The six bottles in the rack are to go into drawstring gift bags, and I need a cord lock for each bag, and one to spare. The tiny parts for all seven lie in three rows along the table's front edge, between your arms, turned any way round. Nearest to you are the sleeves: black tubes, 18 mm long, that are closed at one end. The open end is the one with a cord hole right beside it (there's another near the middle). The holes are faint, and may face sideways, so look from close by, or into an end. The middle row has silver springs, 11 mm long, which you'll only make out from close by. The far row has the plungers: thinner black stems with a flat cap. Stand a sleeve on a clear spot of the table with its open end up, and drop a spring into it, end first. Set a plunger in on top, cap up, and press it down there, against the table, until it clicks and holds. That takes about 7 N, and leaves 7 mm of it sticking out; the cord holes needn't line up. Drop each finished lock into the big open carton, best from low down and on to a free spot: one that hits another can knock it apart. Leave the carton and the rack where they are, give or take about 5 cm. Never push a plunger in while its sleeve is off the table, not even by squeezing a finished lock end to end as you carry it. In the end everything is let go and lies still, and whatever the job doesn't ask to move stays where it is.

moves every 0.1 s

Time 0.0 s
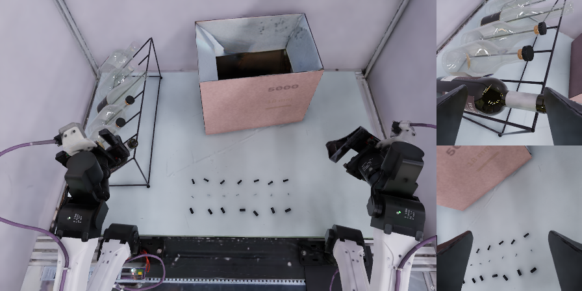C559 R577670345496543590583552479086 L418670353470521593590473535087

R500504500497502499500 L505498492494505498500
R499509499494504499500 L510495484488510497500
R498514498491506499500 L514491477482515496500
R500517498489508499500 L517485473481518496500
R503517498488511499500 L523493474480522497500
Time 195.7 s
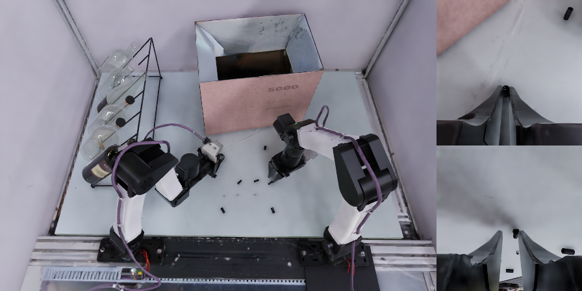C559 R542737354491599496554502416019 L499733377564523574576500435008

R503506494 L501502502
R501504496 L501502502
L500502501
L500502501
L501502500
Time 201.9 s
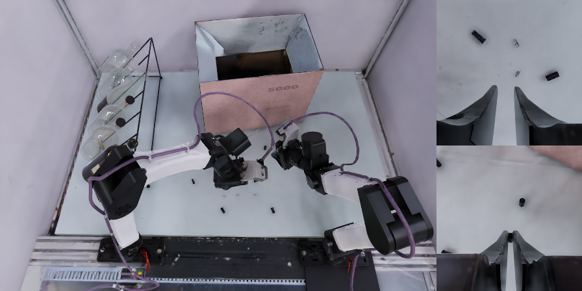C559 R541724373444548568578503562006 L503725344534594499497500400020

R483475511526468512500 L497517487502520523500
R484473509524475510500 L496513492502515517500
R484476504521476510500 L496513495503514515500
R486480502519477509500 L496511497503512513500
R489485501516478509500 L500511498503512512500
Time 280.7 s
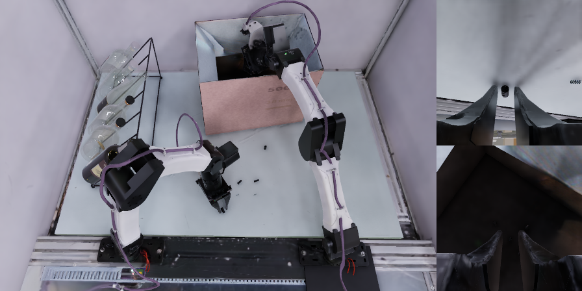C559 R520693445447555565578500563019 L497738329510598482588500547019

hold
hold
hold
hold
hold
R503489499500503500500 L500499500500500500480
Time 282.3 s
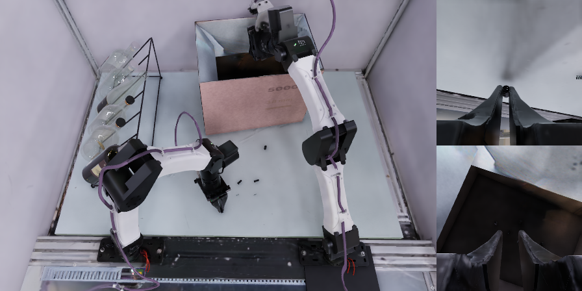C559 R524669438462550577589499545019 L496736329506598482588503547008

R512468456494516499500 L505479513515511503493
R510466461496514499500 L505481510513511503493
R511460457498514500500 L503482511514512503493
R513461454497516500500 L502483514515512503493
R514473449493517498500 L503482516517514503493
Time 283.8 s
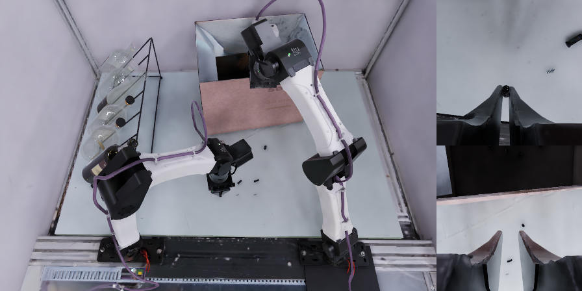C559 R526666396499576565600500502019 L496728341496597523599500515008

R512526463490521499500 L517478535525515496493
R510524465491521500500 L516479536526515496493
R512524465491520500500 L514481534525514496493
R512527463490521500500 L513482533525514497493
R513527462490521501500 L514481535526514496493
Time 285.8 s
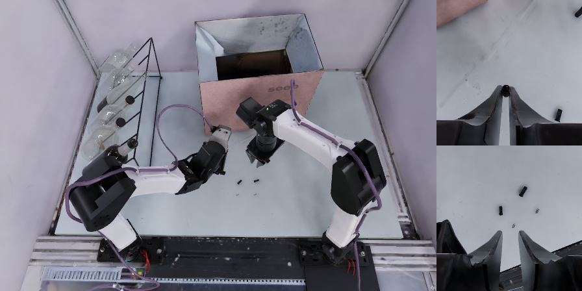C559 R526714357506599514572505431019 L499723371537553576591496459008

R507527465491516506500 L515465525526512487493
R506525466491515505500 L513469524526513487493
R505523471492515505500 L512475522527515487493
R505523476494513504500 L509488517524516489493
R505522480495510503500 L508493513521516491493
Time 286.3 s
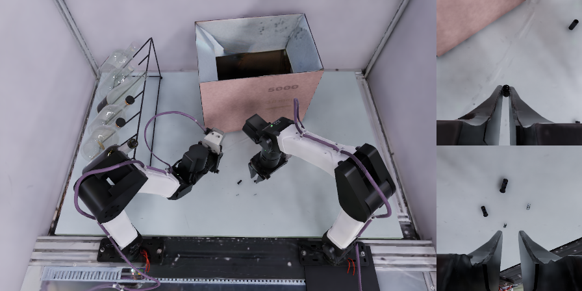C559 R526724348498600505561505421019 L497726376551537577584496446008

R505516485497507501500 L511484510519513491493
R507514487497505500500 L513477509518510491493
R509514487497504498500 L513475508516508492493
R512515485496503496500 L511479508514506493493
R514515484496503495500 L507484507511505495493
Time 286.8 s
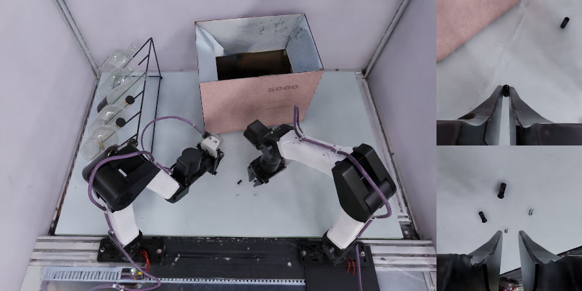C559 R525728348494600505558507419019 L498727376560528574578497438008

R514514484496503495500 L506486506510503495493
R515515483495503494500 L505487505509503496493
R515515483494503494500 L504490505509503496493
R515515483494502494500 L504492505508503497493
R516515482494502493500 L503490505508502497493
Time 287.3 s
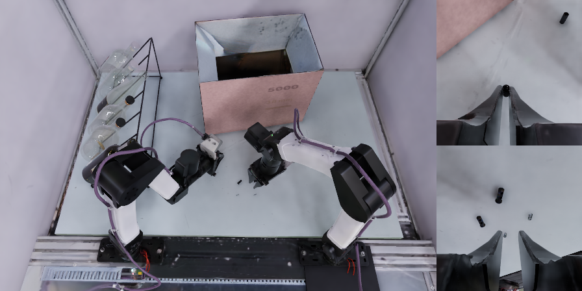C559 R525730347494600505557508418019 L498729376562528573577497436008

R516514483494502493500 L504487506508502497493
R516512483494502493500 L505484506509501497493
R516511484494502493500 L505483506509501497493
R516511483494502493500 L505484506508501497493
R516511483494502493500 L505485506508501497493
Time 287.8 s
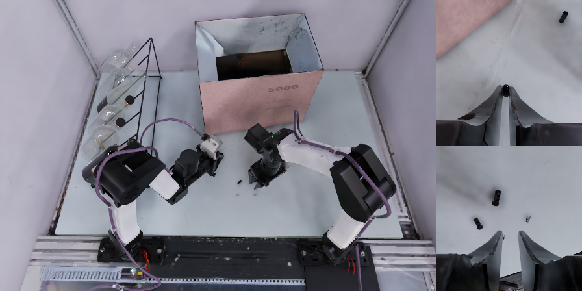C559 R526732346494600504557506418019 L498729376563527573576498435008

R514510485495502493500 L504486506507500497493
R510506490496502495500 L504487505506500497493
R507503494498501496500 L503489504505500497493
R505502497499500497500 L503492503503500498493
R503501498 L502496502
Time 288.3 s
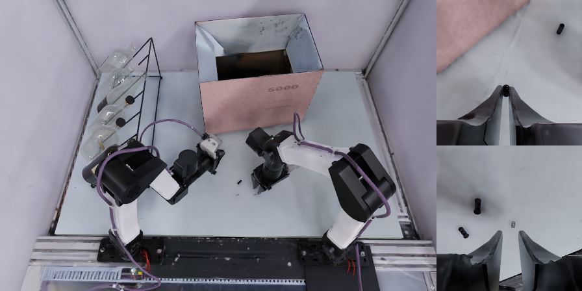C559 R529734343499600500555501417019 L499726377564521574576499434008

hold
hold
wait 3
R500503500 L501506501
R500506500 L500512501499500501493
R500508500500501500500 L500515501
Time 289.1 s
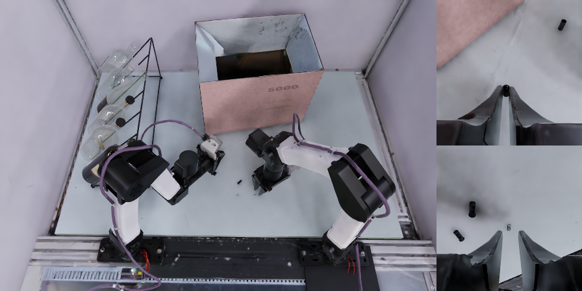C559 R530735342501600499556499417019 L499729377564523573576500434008

R499508502 L501512502499500501493
R497506504 L502503503
R496504505 L502500503
R496504505 L502500503502500498493
R497505504 L502504503
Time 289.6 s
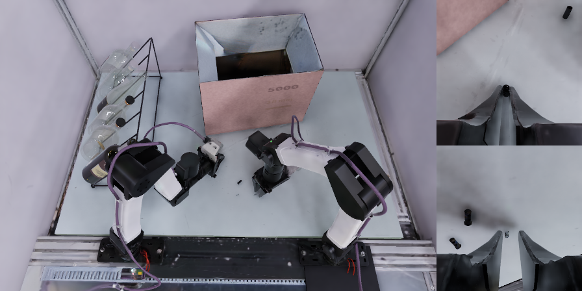C559 R530737342501600498555498417019 L499733377564525573576500434008

R497506504 L502505503
R497504504 L502502503
R496502505 L501502502
R496500505 L500502501
R496500504 L500502501
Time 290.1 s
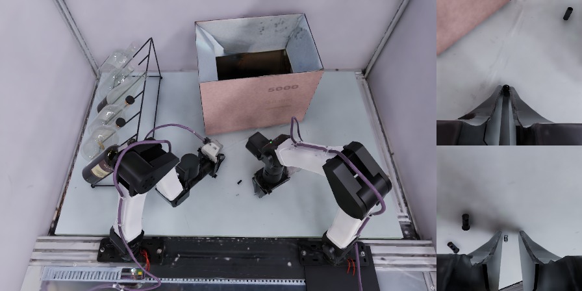C559 R530738342501600498555498417019 L499734378564522574576500434008

R496500504 L500502501
R496500504 L500502500
R497500504 L500502500
R497500504 L499502500
R497500504 L499502500
R497500504 L499502500
R497500504 L499502499
R497500504 L499502499
R497500504 L499502499
R496500504 L499502500
R497500504 L499502500
R497500504 L499502499
R496500504 L499502499
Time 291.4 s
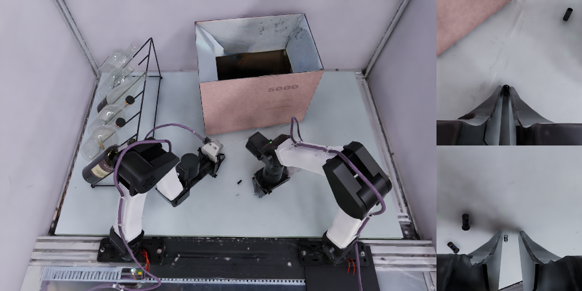C559 R530738342501600498555498417019 L500734378564522573575499434008

R497500504
R497500504
R497500504 L499502499
R497500504
R497500504 L499502499
R497500504
R497500503
R497500503
R497500503
R497497504 L500502500500500500514
R497494504 L500502499500500500513
R497491504 L500501499500500500512
R496488505
R496488505
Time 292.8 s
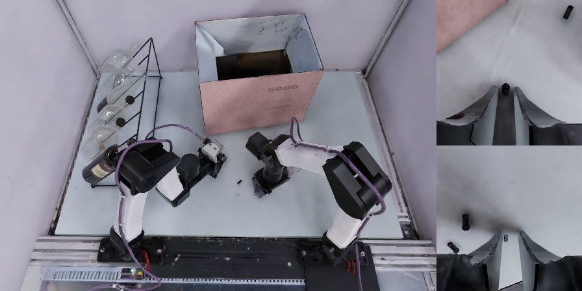C559 R530738342501600498555497417019 L500734378564523573575499434019

R496490505
R496492506502501502500
R495492506503501502500
R495492506503500502500
R495492506503500502500
R495492506503500502500
R495492506503500502500
R495492506503500502500
R495492506503500502500
R495493506502500502500
R496493505502500502500
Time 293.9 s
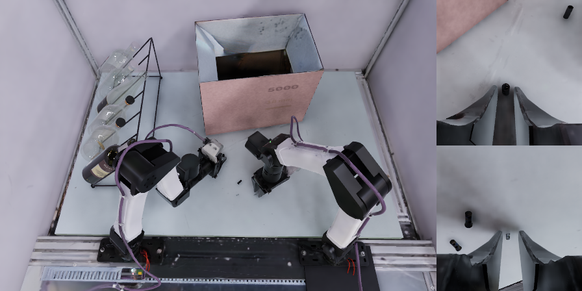C559 R529737343501600499555499417019 L500734378564523573575499434019

R498495503
R500498500
hold
hold
R501501499
hold
R501501499
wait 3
R501504500
R501506500
R501508500
R501509500
R501509500
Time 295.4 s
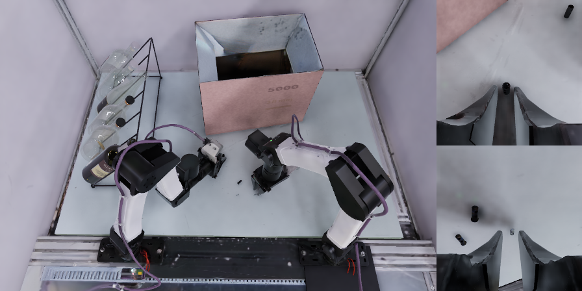C559 R529736343500600501555501417019 L499734377564523573575499434020

R501509499
R502509498
R502509498
R503509497
R502507497
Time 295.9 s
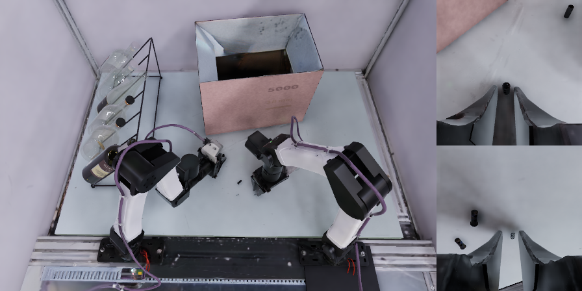C559 R529738343500600500555500417019 L499734377564523573575499434020

R501503498
hold
hold
R500500500500500500486
R500500500500500500486
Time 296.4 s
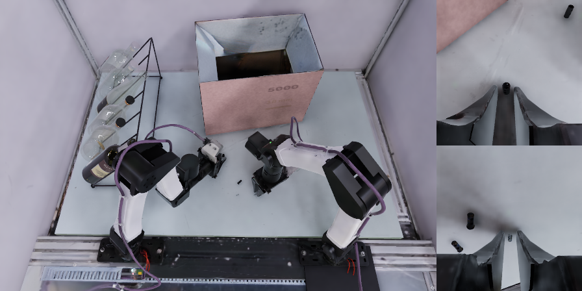C559 R529738342501600499555499417009 L499734377564523573575499434020

R500500500500500500491
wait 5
R501491502502498498500
R502482503503496496500
R507476507507491491500
R510471512511487487500
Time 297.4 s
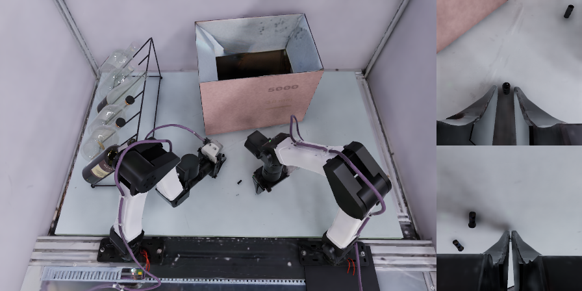C559 R530736344504600502557499418003 L499734377564523573575499434020

R514470516515483485500 L498490499
R518470518517481484500 L496480496
R522471523519481484500 L496470493496501503500
R523471528521481485500 L496469489492502507500
R523471533522481486500 L499484485485504514500
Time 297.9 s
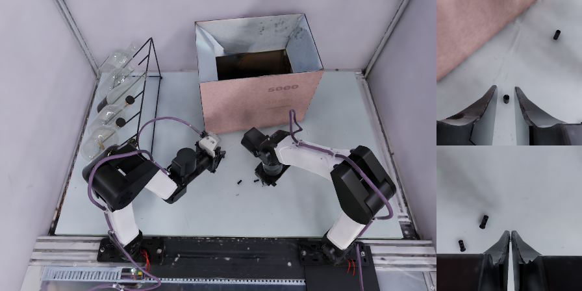C559 R536731350518596521572501431003 L499720377564521574575499434020

R523471537524481487500 L503501483479505519500
R525473540525482488500 L506517480474506524500
R527475540525483487500 L507526473472507526500
R529476541526484488500 L506529467472507527500
R528474543527484488500 L505525465473507527500
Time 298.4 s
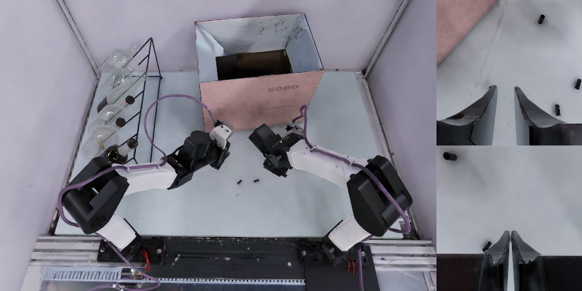C559 R544725360522586547585506448003 L503717371562549562571499429020

R528473543528484489500 L505521464475507526500
R527470544529484489500 L505519464476506526500
R527469543530484490500 L504523463476505526500
R527467542531484490500 L503529462476505528500
R526466541531484490500 L501532462476504528500
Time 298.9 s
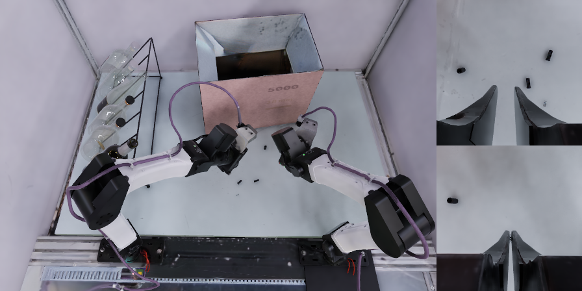C559 R557723370520568570594508466003 L510717360552575542563500422020

R524464541532484490500 L501530463477503528500
R520464539532483491500 L500528465478503528500
R517464537532481492500 L500527466479503528500
R513463534532480493500 L497528467479503528500
R510462532534479494500 L495528468479503528500
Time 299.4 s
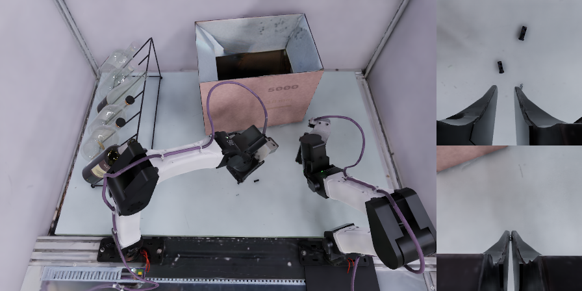C559 R570722378514547587598504482003 L515723350531593522558500418020

R505468526531478495500 L492528472481503527500
R501476520526479495500 L490526476483503525500
R496480516521481496500 L488522479485502521500
R492480514518484497500 L487518483488501517500
R490479513516486498500 L488516485490501514500
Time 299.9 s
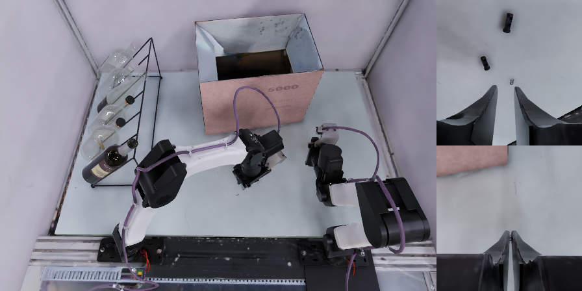C559 R575724380503534594600502496003 L516729346512599509555501416020

R491481511514489499500 L491514487491501512500
R493482509512491499500 L493513489492501510500
R494484507510493499500 L494513490493501509500
R495485506509494499500 L493512490493501508500
R495488505508495499500 L494512490493501507500
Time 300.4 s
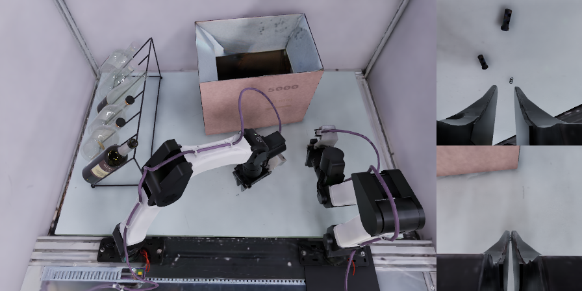C559 R574725381495529595600501505003 L515730345506600506554502416020

R496492504506496499500 L495512491493501507500
R496490505506496500500 L496512491494501506500
R496486506507496500500 L496511491494501506500
R497484507508497500500 L495510491494501506500
R496484507507497500500 L496510491495501505500
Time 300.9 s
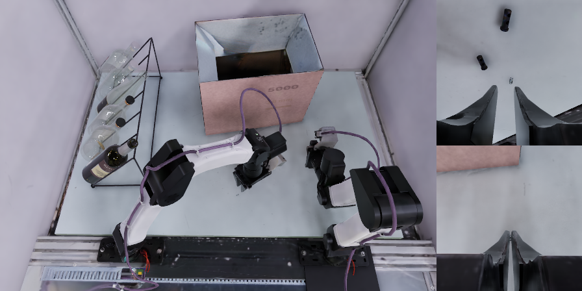C559 R574726381494530595600501506003 L515731345504600505554502416020

R496485506507497499500 L496510491495501505500
R496485506507497499500 L496509492495501505500
R497486506506498499500 L497505494496500503500
R498489504505499500500 L498501498
R499493503 L499498500
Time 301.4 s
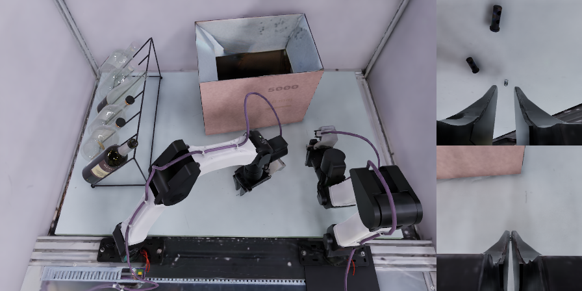C559 R573724382492525596600500508003 L514734343499600500554500416020

R500495502 L499498501
R500497501 L500498501
L500498501
hold
hold
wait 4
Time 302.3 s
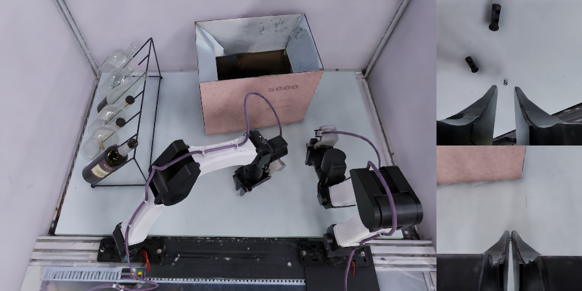C559 R573722382492523597600500508003 L514734342499600499554500416020

hold
hold
L500502501501501500500
L500505500501502500500
L500508500501503500500
L500509501501503500500
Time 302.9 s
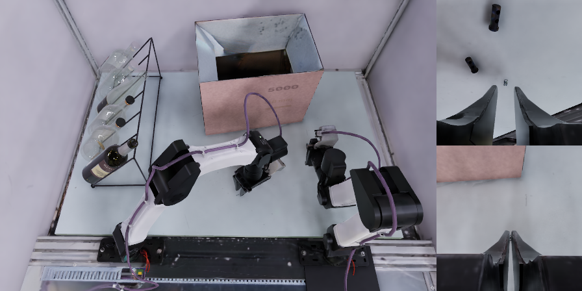C559 R573723382492524597600500508003 L514734342499600499553500416020

L499512501501503500500
L499513501501503500500
L499512500
L499509500
L500507500
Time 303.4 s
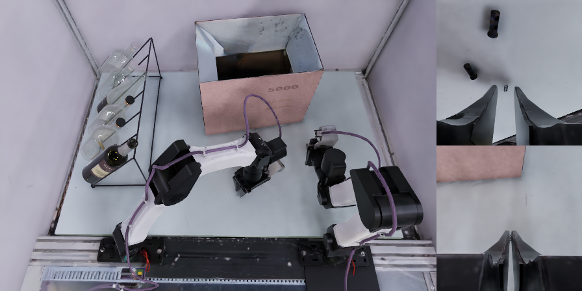C559 R573723382492524597600500508003 L514736342500600500553500415020

L499507500
L498507500
L498507500
L498506499
L499504500
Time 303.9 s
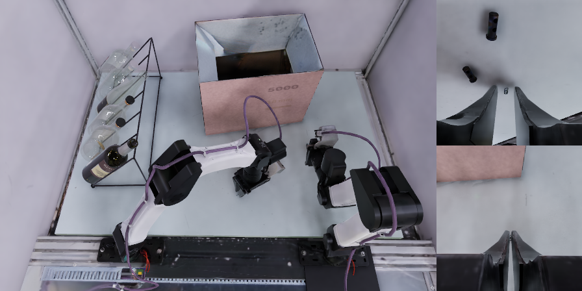C559 R573723382492524597600500508003 L514737342500600500552500414020

L500503500
L499502500
L499502500
L499502500
L499502500
L499502500
L499502500
L499502500
L499502500
L499502500
L499502500
L499502500
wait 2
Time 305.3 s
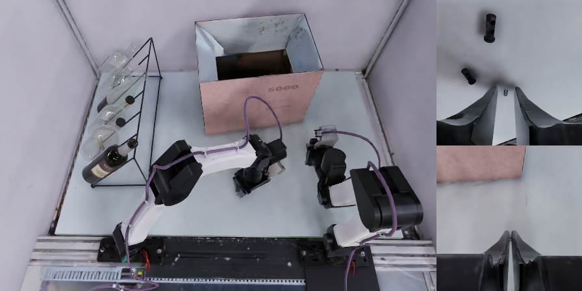C559 R573723382492524597600500508003 L514737342500600500551500414020

hold
L500501500
L500502500
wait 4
R497498500500498500500 L500501500500500500486
R494497500501496500500 L500501500500500500486
R490496499501495500500 L500501500500500500490
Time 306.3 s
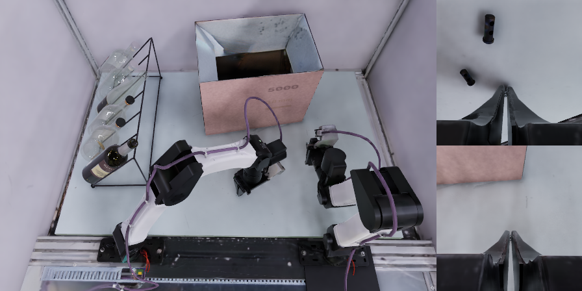C559 R573722382491523597600501509003 L514738342500600500551500414004

R487497498501494500500
R484497497501493500500 L509491507504499493500
R479497497502492500500 L518481513508498486500
R473497496502491500500 L516473517512497480500
R471497496502491500500 L514465520516495474500
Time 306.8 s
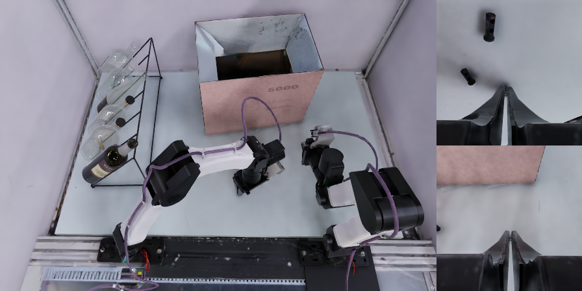C559 R567721382484522596599501516003 L514737342505600503551500414004

R469498495502491500500 L511459523518494471500
R470498495503492500500 L509454528520492469500
R470498496503493500500 L508454535520491468500
R471501496502494500500 L505458537521491469500
R474503496501495500500 L503461538521491469500
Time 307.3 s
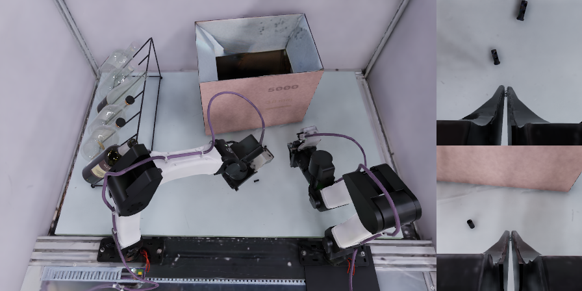C559 R556720380473519594596501528003 L510730347528594519556500417004

R475502497501496500500 L503461539521492469500
R478502498502496501500 L503460540522493469500
R480502499502496501500 L503457541524493469500
R484503499501497501500 L503457540525494470500
R485502499501497501500 L502455540526495470500
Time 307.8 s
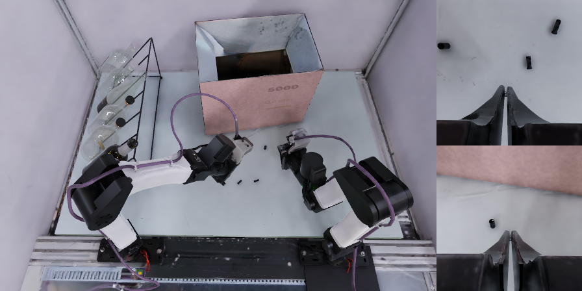C559 R547721379465519592594500535003 L504726356549576541564500424004

R486500499502497501500 L502454541527495470500
R488502499501497501500 L501453540527496470500
R490504498 L502451537528496470500
R490503498501498501500 L502449535529497470500
R491503498501497501500 L502448532530497470500
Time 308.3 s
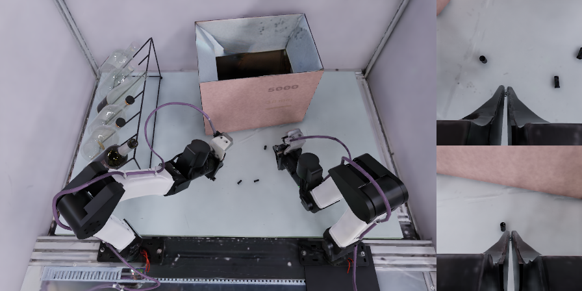C559 R543721379462518591592500539003 L498724365560553560571500430004

R493504499 L501447530531497470500
R494503499 L500458524528497474500
R494502499501497501500 L499470519524498478500
R494502498 L499478514519499483500
R495504498 L500479512516499486500
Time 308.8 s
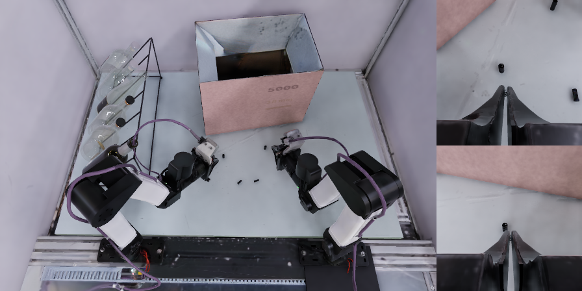C559 R542722379461517591592500539003 L494725369563531571575500433004

R496504498 L503474511515499487500
R496505497 L504475510513500488500
R496504497499498500500 L503478509511500490500
R496504497 L503481508509500492500
R496504497 L502482508508499493500
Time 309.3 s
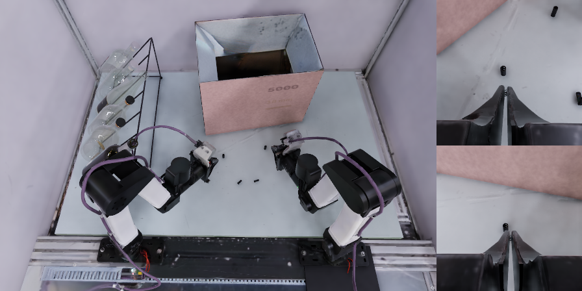C559 R542722379461516591592500540003 L494726369564524573575500434004

R497504497 L502484507507499494500
R497504497 L501487506506499495500
R497504497 L501488506505500495500
R497504497 L501486506505500495500
R498504498 L502484507506500495500
